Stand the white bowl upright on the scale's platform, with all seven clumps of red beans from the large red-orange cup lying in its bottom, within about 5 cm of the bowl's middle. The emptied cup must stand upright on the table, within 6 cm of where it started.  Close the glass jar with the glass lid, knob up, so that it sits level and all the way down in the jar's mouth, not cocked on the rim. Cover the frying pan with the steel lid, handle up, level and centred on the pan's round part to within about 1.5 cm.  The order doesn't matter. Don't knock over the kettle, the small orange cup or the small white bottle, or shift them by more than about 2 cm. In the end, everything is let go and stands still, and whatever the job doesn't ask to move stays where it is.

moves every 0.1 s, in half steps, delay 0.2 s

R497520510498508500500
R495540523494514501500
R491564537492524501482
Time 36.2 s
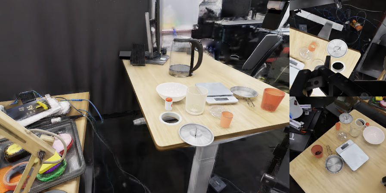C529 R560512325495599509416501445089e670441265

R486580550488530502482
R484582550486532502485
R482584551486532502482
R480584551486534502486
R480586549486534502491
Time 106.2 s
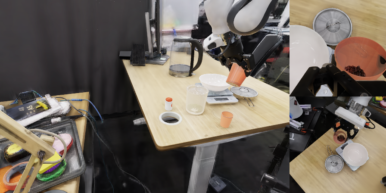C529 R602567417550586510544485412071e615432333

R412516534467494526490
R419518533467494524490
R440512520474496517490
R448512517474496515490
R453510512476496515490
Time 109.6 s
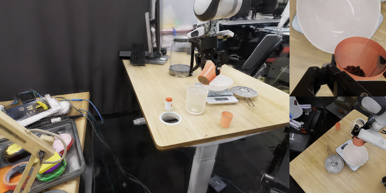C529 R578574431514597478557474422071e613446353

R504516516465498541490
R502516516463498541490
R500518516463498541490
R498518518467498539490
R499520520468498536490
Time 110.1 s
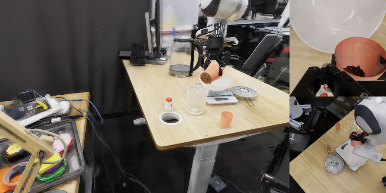C529 R580575431492590457563472428071e620452362

R499518520470498534490
R499516520472500532490
R501514520472500530490
R503514520472500530490
R503514520477498525490
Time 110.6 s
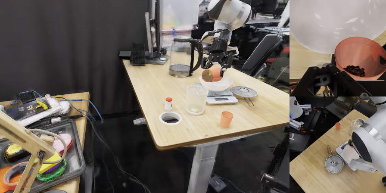C529 R582577432473576440569472433071e627465372

R503514520480500521490
R498512514487500512490
R495510511493500507490
R495506507
R494504503
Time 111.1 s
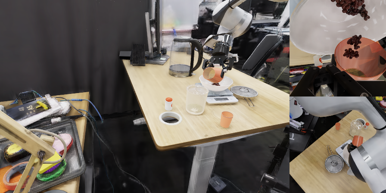C529 R583578434463563432573474437071e631478378

hold
hold
R500506500
R502506500
R500504500
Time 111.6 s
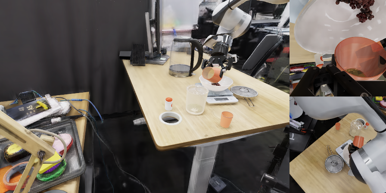C529 R582578435462561431573475437071e631480379

hold
hold
hold
hold
hold
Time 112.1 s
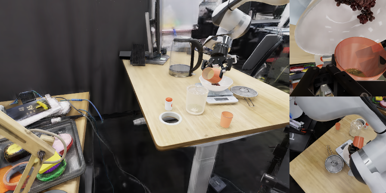C529 R582579435462561431574475437071e631481380

hold
R504500499
R504500499
R508496497507498491490
R512488496512498486490
R521480493521498475490
R534470486528498466490
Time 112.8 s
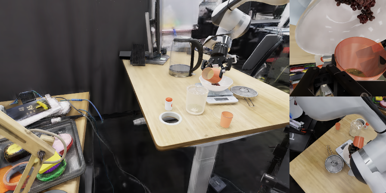C529 R582579435462562431573474437071e631480379

R549464474533498459490
R560460464537498455490
R569462455539500455490
R574466446539500455490
R577470442539500455490
